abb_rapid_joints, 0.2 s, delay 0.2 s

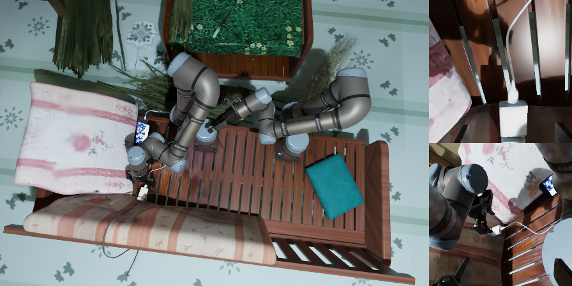R joints 8 -69 -143 3 110 48, -24 213 327, -46 77 -45, 64 -6 -76, 88. L joints 61 -80 -137 -34 96 163, -316 534 136, -34 6 -94, -19 -98 0, 88. Camera -464 137 1750, 25 3 -97, 12 -99 0
T_ROB_R: MoveAbsJ [8.3,-69.1,-142.6,3.3,110.4,47.7], vmax, fine, tool0;
T_ROB_R: g_MoveTo 87.6;
T_ROB_L: MoveAbsJ [60.9,-79.6,-136.8,-34.4,96.4,162.6], vmax, fine, tool0;
T_ROB_L: g_MoveTo 87.6;

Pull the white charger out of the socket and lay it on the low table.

T_ROB_R: MoveAbsJ [25.0,-72.6,-149.0,20.2,116.4,54.2], vmax, fine, tool0;
